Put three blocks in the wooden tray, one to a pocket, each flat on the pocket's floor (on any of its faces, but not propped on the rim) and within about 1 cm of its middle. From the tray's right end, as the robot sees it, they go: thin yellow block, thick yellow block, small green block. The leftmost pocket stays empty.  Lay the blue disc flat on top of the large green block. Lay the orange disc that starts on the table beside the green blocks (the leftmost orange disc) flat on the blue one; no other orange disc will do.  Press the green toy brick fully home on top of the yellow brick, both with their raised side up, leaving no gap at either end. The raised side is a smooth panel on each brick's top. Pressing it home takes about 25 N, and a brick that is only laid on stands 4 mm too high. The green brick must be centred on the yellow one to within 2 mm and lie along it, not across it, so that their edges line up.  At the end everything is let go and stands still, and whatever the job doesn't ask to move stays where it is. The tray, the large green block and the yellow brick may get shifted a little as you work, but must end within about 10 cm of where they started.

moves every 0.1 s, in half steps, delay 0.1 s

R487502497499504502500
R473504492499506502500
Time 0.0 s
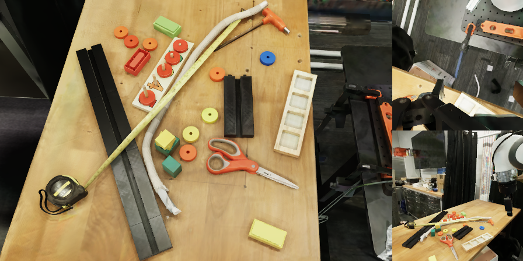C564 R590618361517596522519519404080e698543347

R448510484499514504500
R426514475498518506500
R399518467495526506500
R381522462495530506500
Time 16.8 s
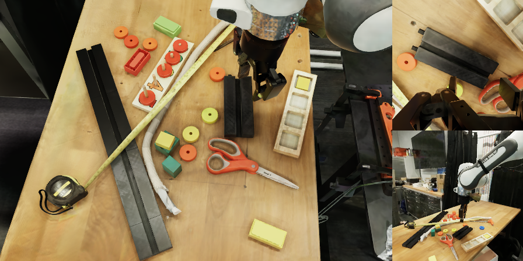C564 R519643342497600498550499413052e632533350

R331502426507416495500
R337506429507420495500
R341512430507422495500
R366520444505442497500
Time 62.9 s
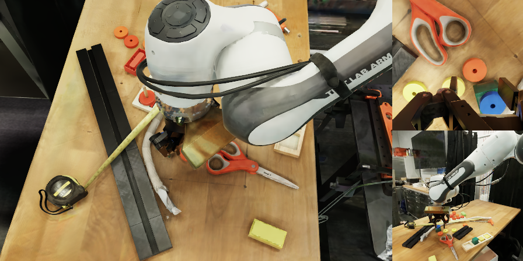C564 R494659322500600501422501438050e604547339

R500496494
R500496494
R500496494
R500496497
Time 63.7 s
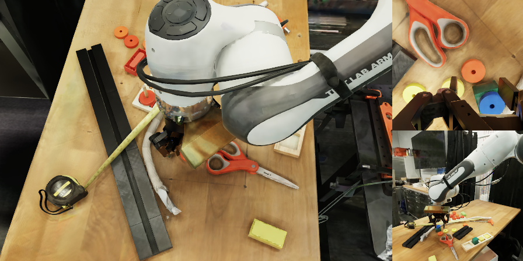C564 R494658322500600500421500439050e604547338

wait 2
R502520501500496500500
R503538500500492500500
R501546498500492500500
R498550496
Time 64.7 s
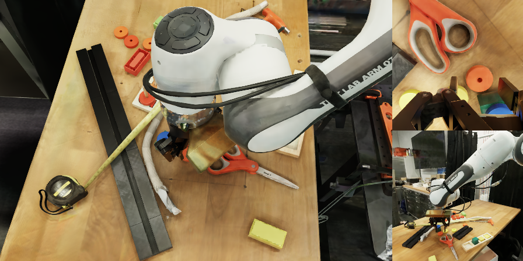C564 R496665322500600500423500436050e603548337

R492516493
R492514493
R492512493
R492512493
R494512495
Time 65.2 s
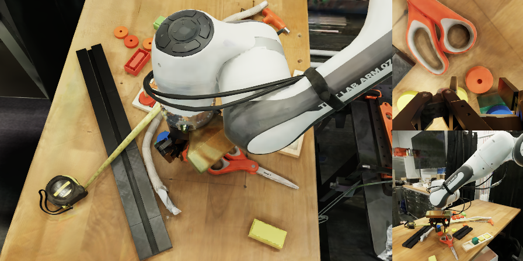C564 R495666322500600500423500436050e602548337

R494508498
R494504500
R494500500
R496496502
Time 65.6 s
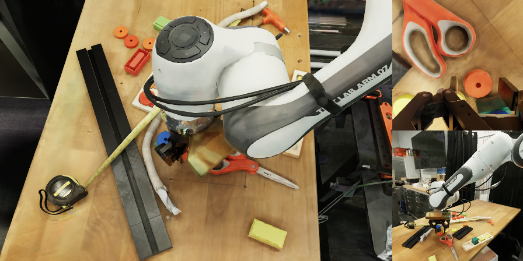C564 R495667321500600500424500436050e602549337

R496496502
R496496502
hold
hold
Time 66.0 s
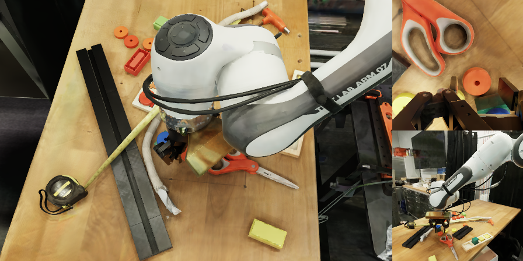C564 R494667321499600500423499436050e601549337

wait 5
R503506500
R503512500
R504518501
R503514500
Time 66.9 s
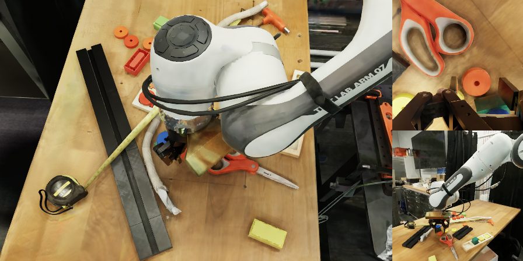C564 R495668321500600500423500436050e601549337

R501508498
hold
hold
hold
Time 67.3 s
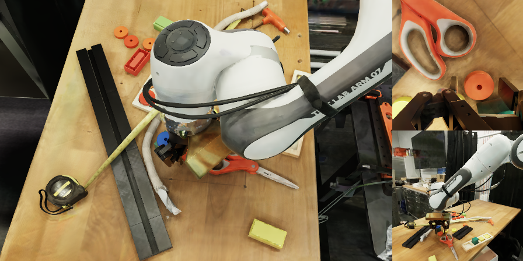C564 R495669321501600500424501436050e601550337

R497500500500500503460
R497500500500500503460
R498500499502500501460
R500500500500500500462
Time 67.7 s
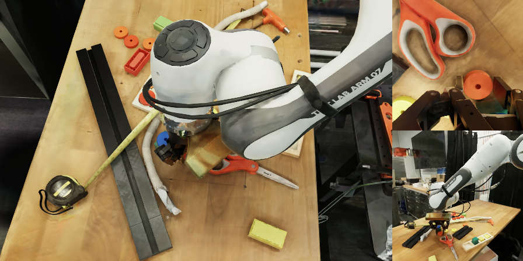C564 R495669321500600500424500436036e601550337

R502502501500500500464
R502502501500500500464
R502502501500500500464
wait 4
R502490501
R502480501
R502458501
R502438501
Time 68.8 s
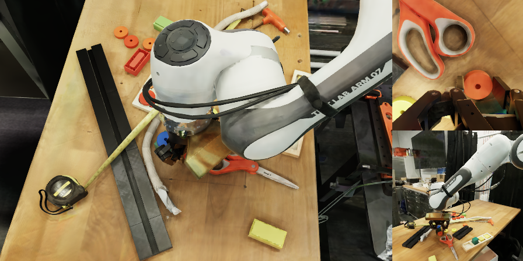C564 R494669321500600500424500436036e601549337

R500410503
R500390506
R484394515
R466408526
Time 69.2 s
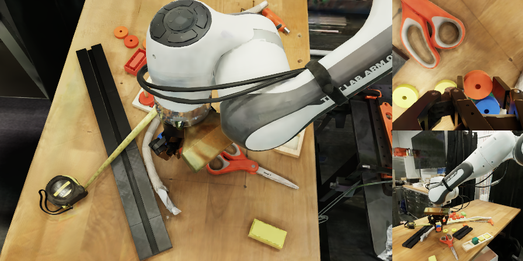C564 R492657320498600499424497436036e603548338

R455444533504500495490
R451478534505500494490
R462508525505500494490
R473526516504500493490
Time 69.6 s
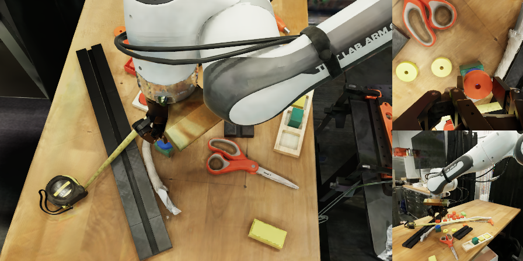C564 R486650324497600499423497436036e602548339

R485528508504498493490
R493520505502498494490
R495510503
R497504503
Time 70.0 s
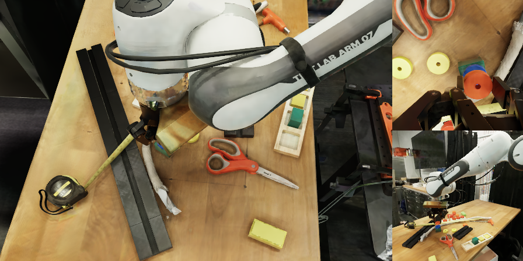C564 R484655325499600499423499436036e599551339

R497498503
R497496503
R496494502
R496494502
R497496503
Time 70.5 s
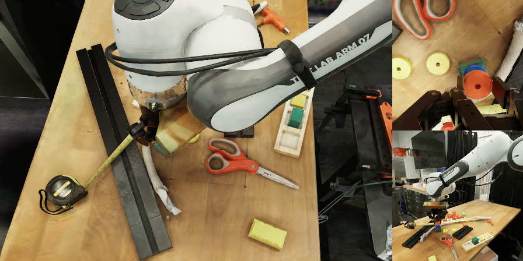C564 R484655325499600500424499435036e598552339

hold
R503500503
hold
hold
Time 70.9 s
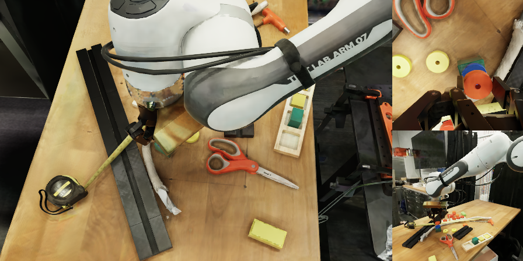C564 R484655326500600500424500435036e598552339

hold
hold
R501506498
R500512500
R500518500
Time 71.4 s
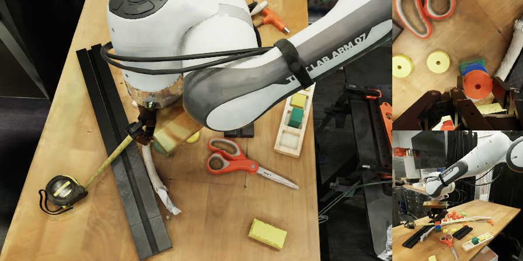C564 R484655326500600500424500435036e598552339

R498522499
R498522499
R497522497
R494516498
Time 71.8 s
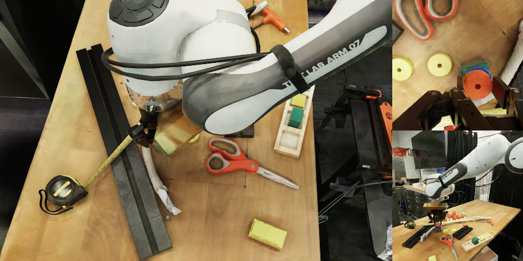C564 R485658326502600500424502435036e597553338

R493510496
R491506498
R490502496
R490502496
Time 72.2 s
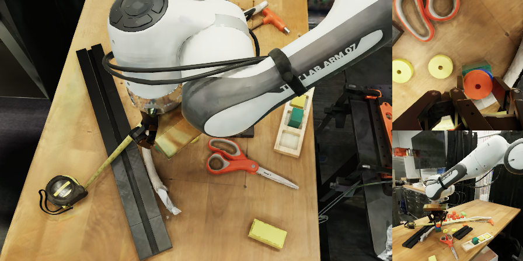C564 R484659326502600501424502435036e596554338

R493502496
R497504497
R501504498
R504502498
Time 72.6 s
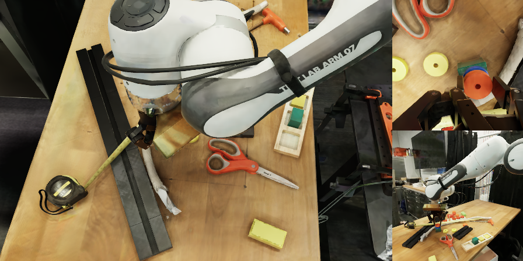C564 R483659326500600500424500435036e596554338

R506502500
R506500500
R506498500
R506498500
R506498500
R506498500
R506498500
R506498500
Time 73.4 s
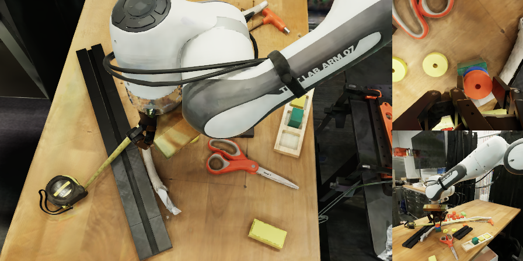C564 R483660326500600500424500435036e596554338

R504498498
hold
hold
hold
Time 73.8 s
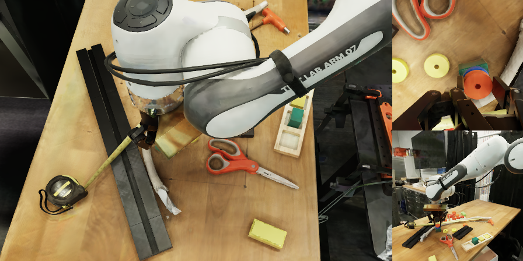C564 R484660325500600500424500435036e597553338

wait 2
R500498500500500500518
R500498500500500500518
R500498500500500500518
R499496502500500500512
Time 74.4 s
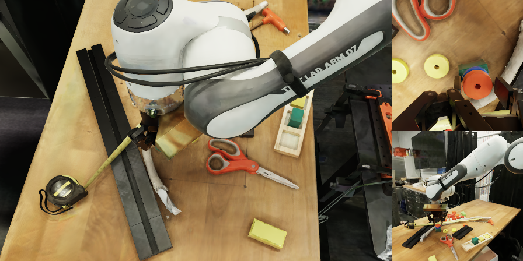C564 R484660325500600500424500435050e597553338

R499486502
R499474502
R499456510
R500440518
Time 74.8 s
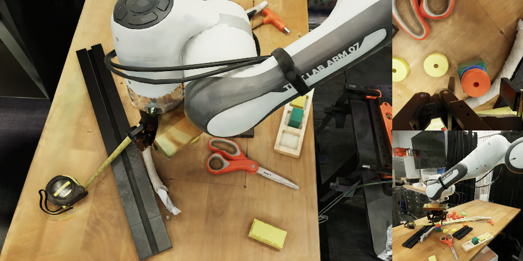C564 R483657325499600500424499435053e598552339

R502440555503496497500
R502444592501492496500
R498462639502488494500
R498476669502486494500
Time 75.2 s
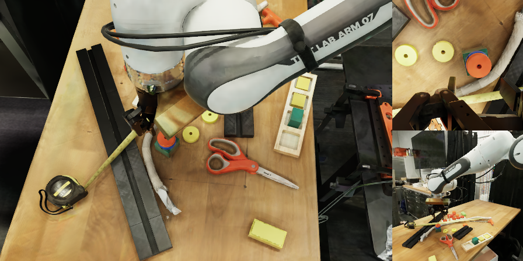C564 R483649334498600499426498433053e600550342

R496490683502484494500
R496496683501484496500
R496498677501482496500
R492498673500482494500
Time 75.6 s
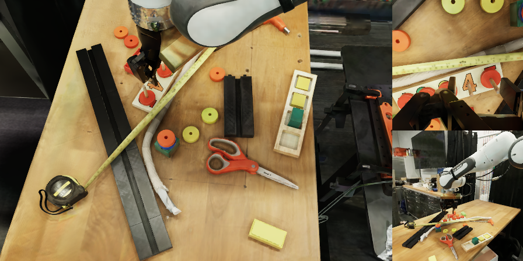C564 R483647363498600501431499427053e600549350

R487500672500482494500
R482504673498482496500
R479512673498482496500
R477518672500482494500
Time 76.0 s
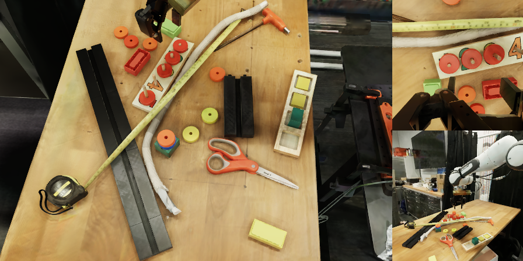C564 R483646390498600500438499421053e598552359

R478526640500486494500
R476532609500490494500
R477538565500494494500
R478540534500496494500
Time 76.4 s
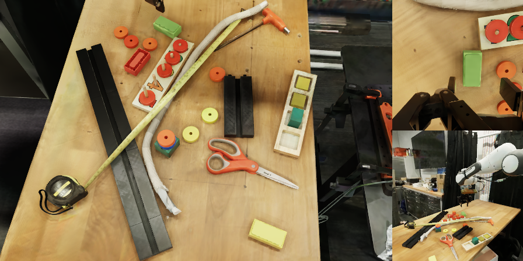C564 R483649409498600500442499418053e594557366

R482536514
R485530508
R486524507
R489520506
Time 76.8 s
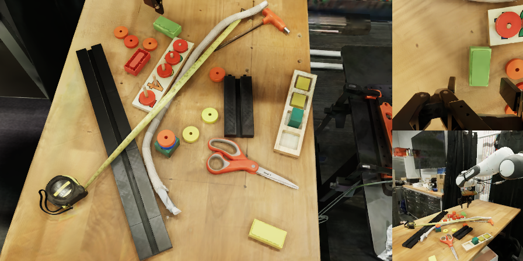C564 R482653410500600500443500418053e592560367

R489514506
R488512508
R488510508
R488510508
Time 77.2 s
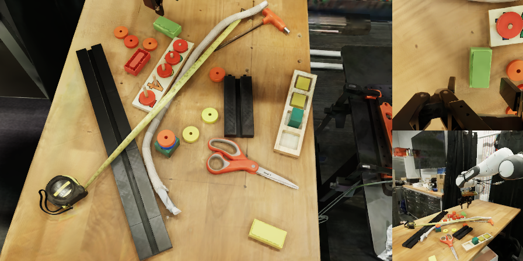C564 R482654410500600500443500418053e591560367

R488510508
R488510508
R489510506
R495506506
R499502504
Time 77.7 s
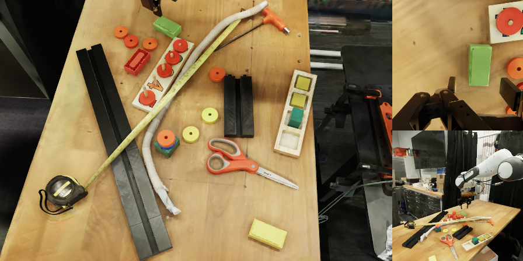C564 R480655411500600500443500418053e590562367

hold
R503496500
R504496498
R503498497
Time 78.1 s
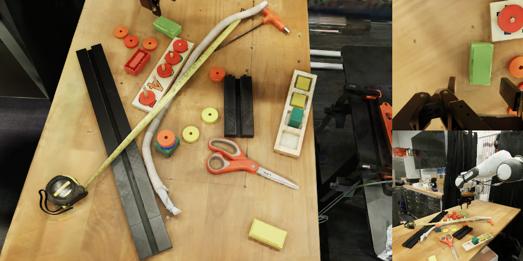C564 R480655411501600500443500418053e590563368

R504500498
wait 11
R501496498
R501496498
R501504493
R501512487500498503500
R499524480
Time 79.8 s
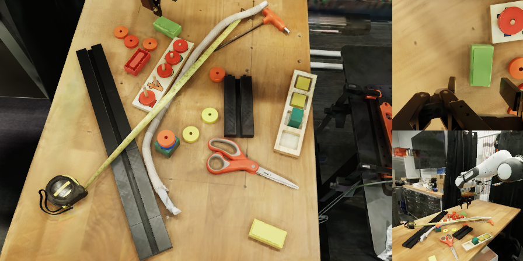C564 R481656411501600500443500418053e590562368

R496530475
R493542481
R492550488
R491546495
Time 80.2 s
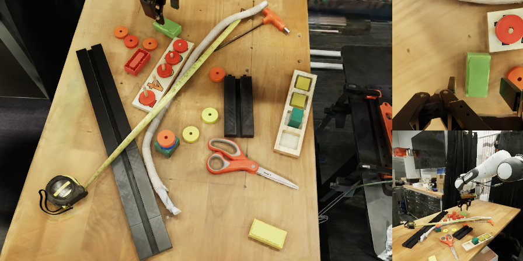C564 R482661408502600499444500417053e590562367

R487544499
R485536502
R480530501
R480524501
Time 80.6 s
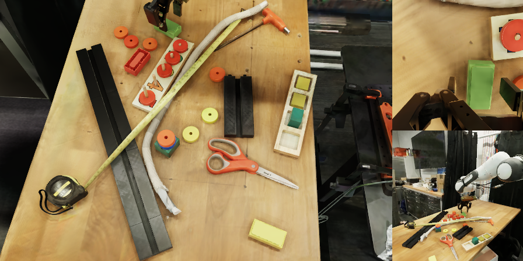C564 R483665407502600499444500417053e589562366

R480520501
R480518501
R479516503
R477514501
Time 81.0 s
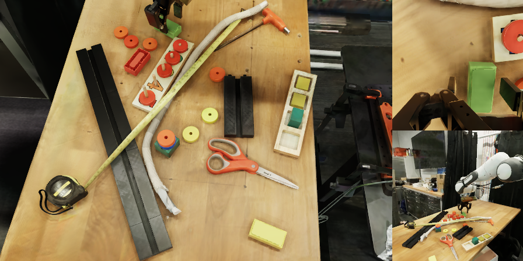C564 R483666407502600499444500417053e589563366

R477514501
R477514501
R482512503
R486508504
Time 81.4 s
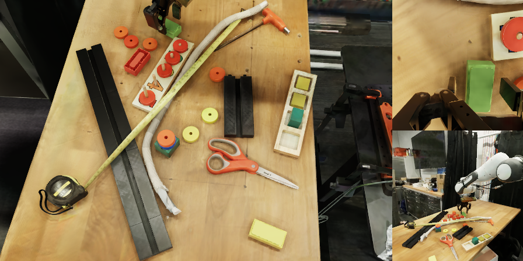C564 R482667407500600500444500417053e589563366

R489502504
R492498503
R495496503
hold
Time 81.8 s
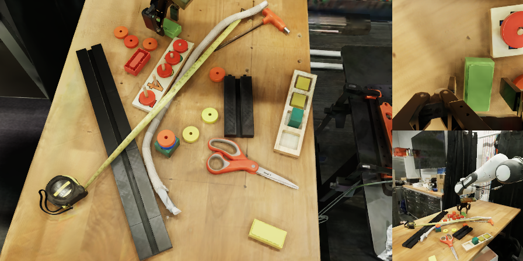C564 R481668407499600500444500417053e588564367

hold
hold
R504500498
R504500498
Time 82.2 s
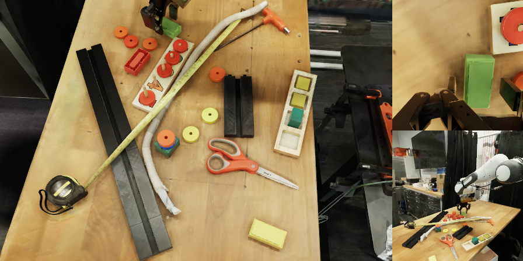C564 R480668408499600500444499417053e588564367

R503500497
R504500498
R504500498
R504500498
R504500498
R504500498
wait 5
R500498500501500498460
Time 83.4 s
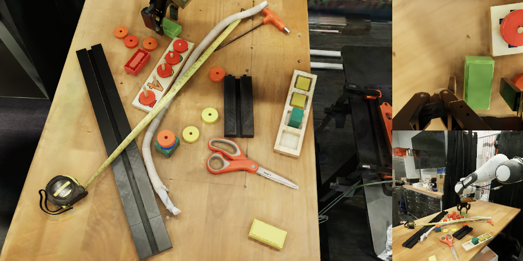C564 R481668408500600500444500417053e588564367

R500498500501500498460
R500498500501498498460
R499498502500498500460
R499498502500498500468
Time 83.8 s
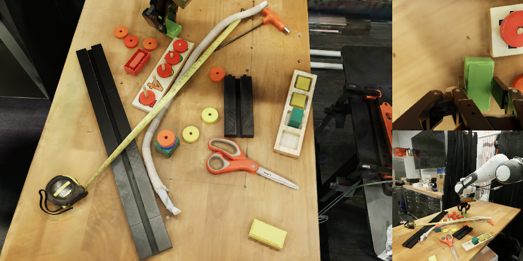C564 R481668407500600500444500417032e588564367

R499498502500498500468
R499500502500498500468
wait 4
R499490502
R499478502
R500456503
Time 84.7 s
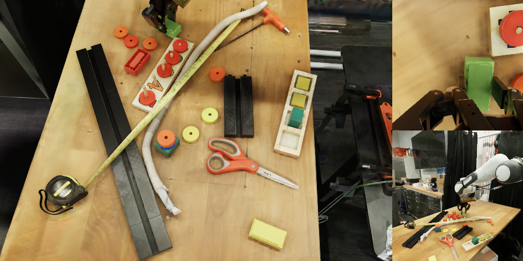C564 R480667407500600499444500417032e588564367

R502438501
R511412491
R518394479503498500490
R538394438503496500490
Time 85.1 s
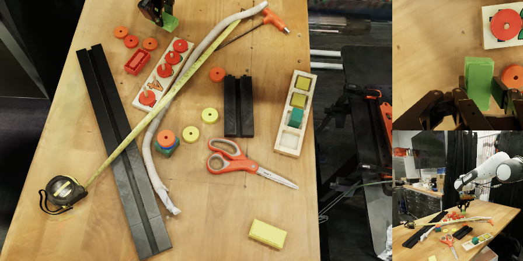C564 R480657407500600499445499416032e590561366

R554404396
R574434358501496498490
R591460335
R601478330501498498490
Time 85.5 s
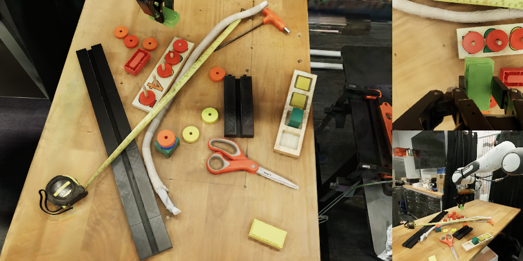C564 R484645390500600499449499414032e597552360

R603488335503498500490
R600492340503498503490
R597494343503498505490
R595492346503498508490
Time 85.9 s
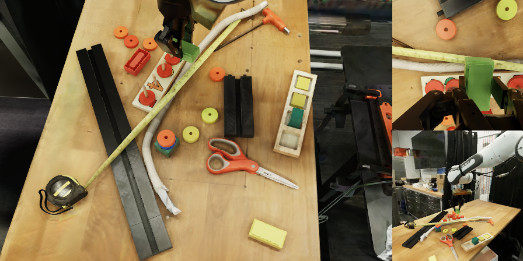C564 R495644363503600499452500412032e608543353

R593492348503500508490
R592490349503500508490
R589490350502500507490
R585490351502500507490
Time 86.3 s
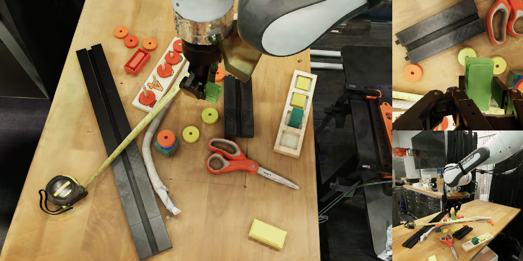C564 R506643338504600499455501411032e617538347

R581492353502500507490
R580492354502498510490
R577492355502498510490
R577494355502500510490
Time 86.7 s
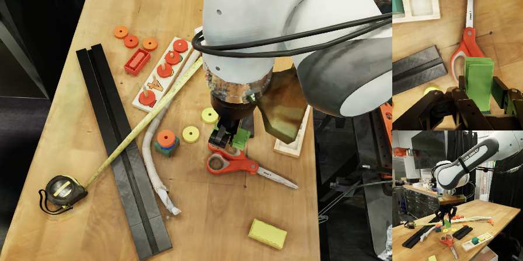C564 R517641313504600500458501409032e624535343

R574494355501500508490
R569502361501500508490
R564510367501500508490
R547524401501502508490
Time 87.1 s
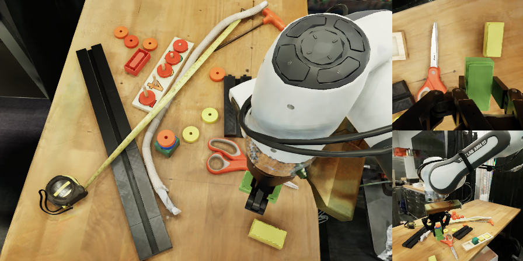C564 R529641289503600500461501408032e628534340

R534536431499504507490
R512544468499506507490
R499548492499506507490
R494542500500506506490
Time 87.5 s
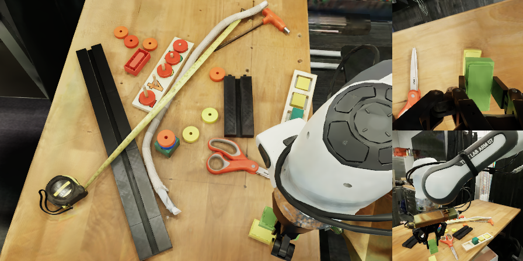C564 R533645280502600501461501408032e627535337

R495534503500506506490
R494524500498506506490
R494518500498506506490
R496512502499504507490
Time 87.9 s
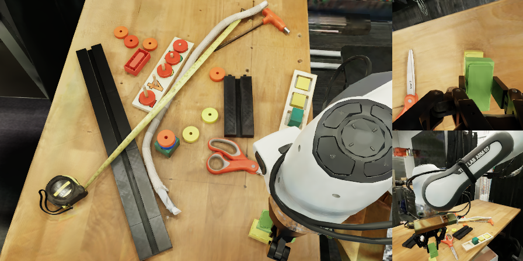C564 R533649280503600501461502408032e626535336

R496510502499504507490
R496508502499504507490
R497506503498506506490
R497506503498506506490
R497506503498506506490
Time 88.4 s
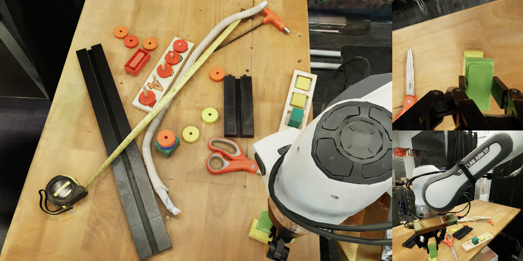C564 R533650279502600501461502408032e625535336

R499506504499504504490
R502502504
R502498504
R500496503
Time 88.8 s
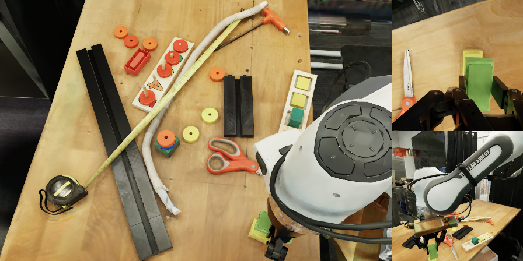C564 R532651280501600500459500409032e625535336

R502494501
R503494500
R503496500
hold
